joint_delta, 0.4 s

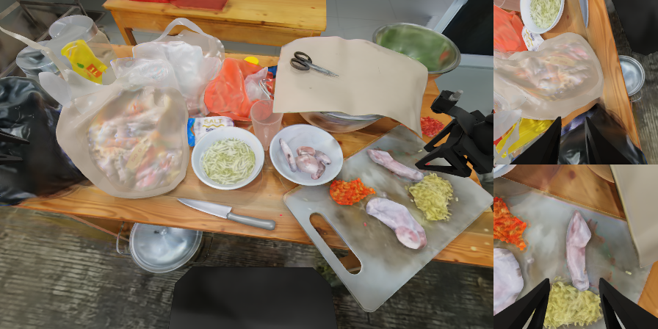R joints 55 126 -5 -109 -85 8 11, 458 -340 90, 22 28 -93, 77 -64 -1, 51. L joints 90 -95 -87 123 8 -63 7, 387 352 211, 34 -41 -85, -79 36 -49, 24. Torso joints 101. Base. Camera 218 25 467, 50 0 -87, 1 -100 0

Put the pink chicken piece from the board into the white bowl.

R516500493504500494495501 L500500500500500500500501
